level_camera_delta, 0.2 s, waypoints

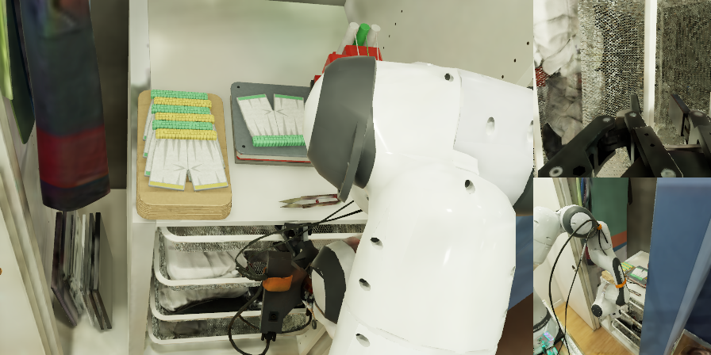R 222 947 533, -28 56 78, -7 -82 56, 33. Camera 885, 17 81 57, 98 -20 0

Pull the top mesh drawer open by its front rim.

R499507502499500500499
